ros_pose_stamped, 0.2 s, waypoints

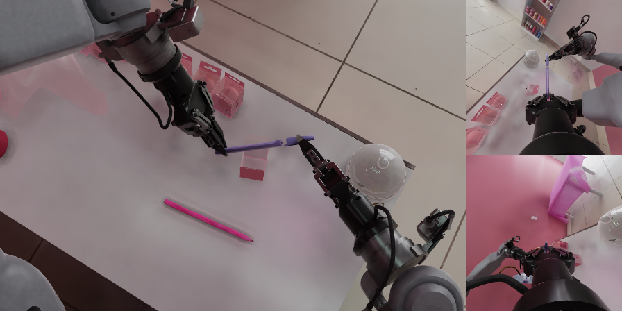R 443 44 198, 45 88 -19, 18 -29 -94, 13. L 382 148 158, -15 -67 -73, -82 -33 47, 8. Camera 112 -31 1112, 27 16 -95, 51 -86 0
right_pose: {position: {x: 0.4429, y: 0.0439, z: 0.1976}, orientation: {x: -0.768, y: 0.066, z: -0.240, w: 0.591}}
right_gripper: {position: 0.0127}
left_pose: {position: {x: 0.3817, y: 0.1482, z: 0.1582}, orientation: {x: 0.808, y: -0.460, z: 0.106, w: 0.352}}
left_gripper: {position: 0.0078}

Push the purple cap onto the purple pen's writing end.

right_pose: {position: {x: 0.4403, y: 0.0472, z: 0.1965}, orientation: {x: -0.768, y: 0.066, z: -0.239, w: 0.591}}
right_gripper: {position: 0.0000}
left_pose: {position: {x: 0.3841, y: 0.1449, z: 0.1594}, orientation: {x: 0.808, y: -0.461, z: 0.106, w: 0.351}}
left_gripper: {position: 0.0000}
